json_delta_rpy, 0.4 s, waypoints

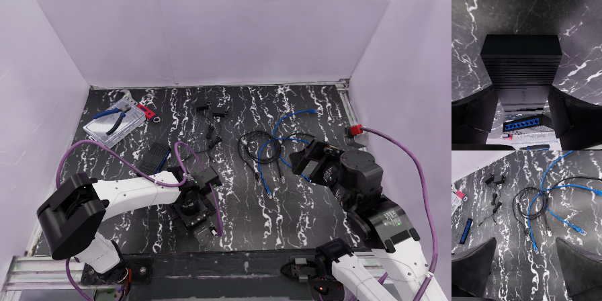R 228 -235 249, 91 12 -39, -5 -91 -40, 86. L 185 109 22, 0 1 -100, -56 83 1, 65. Camera -117 -14 843, 53 -1 -84, -2 -100 0

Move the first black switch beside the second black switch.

{"right": {"position": {"x": 0.1, "y": 0.0, "z": 0.2}}, "left": {"position": {"x": -0.3, "y": -2.1, "z": -1.4}, "rotation": {"roll": 0.1, "pitch": 0.1, "yaw": -0.7}, "grip": 1.00}}
